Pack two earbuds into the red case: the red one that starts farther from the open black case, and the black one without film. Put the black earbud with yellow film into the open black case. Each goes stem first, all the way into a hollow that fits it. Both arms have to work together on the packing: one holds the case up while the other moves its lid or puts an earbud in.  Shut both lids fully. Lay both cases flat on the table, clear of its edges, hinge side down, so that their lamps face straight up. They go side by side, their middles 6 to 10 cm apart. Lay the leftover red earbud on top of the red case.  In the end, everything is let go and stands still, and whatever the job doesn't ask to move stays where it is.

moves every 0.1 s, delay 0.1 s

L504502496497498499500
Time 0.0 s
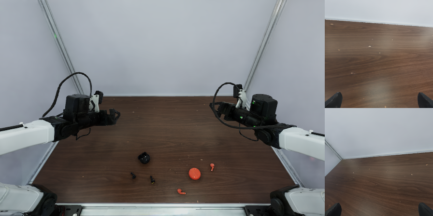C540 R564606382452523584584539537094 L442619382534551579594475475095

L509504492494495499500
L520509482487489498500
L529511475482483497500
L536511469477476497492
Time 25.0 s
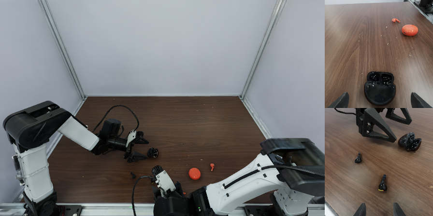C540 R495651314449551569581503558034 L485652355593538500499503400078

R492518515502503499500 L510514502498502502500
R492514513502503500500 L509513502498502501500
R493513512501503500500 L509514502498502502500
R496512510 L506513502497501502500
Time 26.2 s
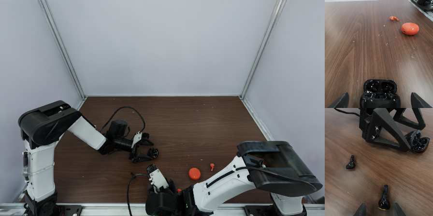C540 R491657320453551572584500555034 L490655355592538496495502400078

R500508506 L501510501
R500507505 L500509501
R500507505 L500506500
R500507505 L500502500
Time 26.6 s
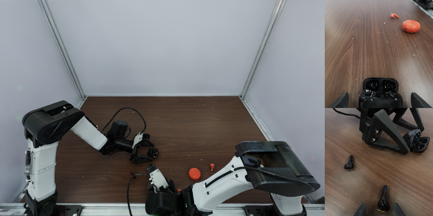C540 R491658321453551572584500555034 L491657355592539495495500400078

R501507505
R501504504
R500500502
hold
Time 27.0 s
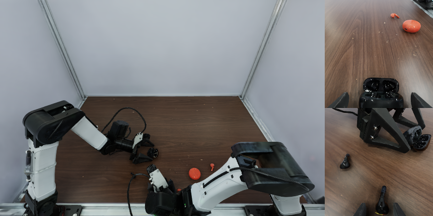C540 R491660322454551572584500554034 L491657355592539495495500400078

hold
hold
hold
R501500500500502499500
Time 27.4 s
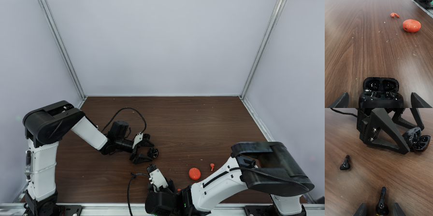C540 R491660322454551573584500554034 L491658355592540495495500400078

R501500500500504499500
R501501501499509499500 L500500500501500500484
R504503501499514498500 L500500500501500500484
R507506502499515498500 L500500500500500500473
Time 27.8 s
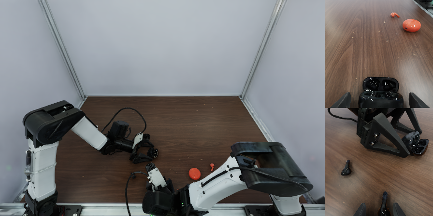C540 R489658323457550576587501549034 L491658355592540495495499400063

R510507500499515497500 L500500500500501500483
R513508497500510496492 L499500500500501500481
R512507496500507496492 L500500500500501500489
R511506495500504497484 L499498500501500499489
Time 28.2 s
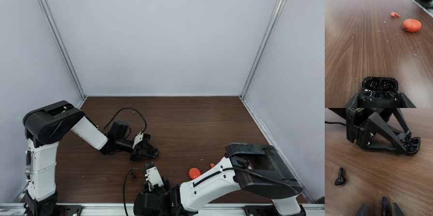C540 R489658324466550580592501539029 L491658355592540495495499400050

R508504496500502498489 L499496500501500499489
R506504495500501498487 L499490500503500498490
R505503495500500498493 L499483500504500497490
R504502495500500498495 L499477500505501496490
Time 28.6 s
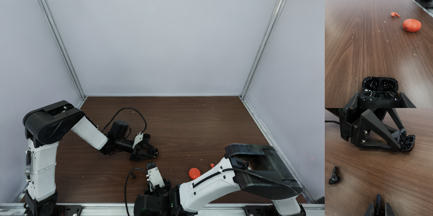C540 R491659324468550581593500536014 L491658355592540495495499400050

R503501497 L499472500507500495490
R503494498499500500500 L499474499506500495490
R502488499499499502506 L499480497505501496490
R505475500499494500500 L497488497503501498490
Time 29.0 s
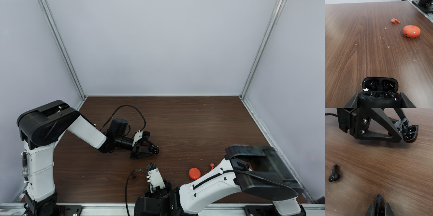C540 R491659323469550581593499536014 L491653356593538497495503400050

R508463500499490498500 L497491496
R516449501500480491500 L497491496
R518443502501472485500 L497491496502501498490
R525443505502464477500 L500488495502501497490
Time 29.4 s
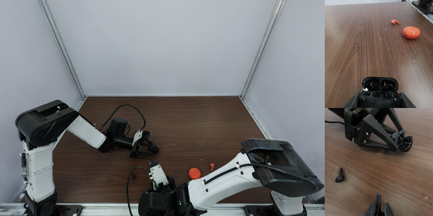C540 R494649323464550579590496544014 L491652356593537497495504400050

R527445508504459473500 L503489494501502497490
R531448510505455469500 L512480490499504493490
R533452509506452466500 L519470486497506489490
R534455509507450464500 L530453478497509483490
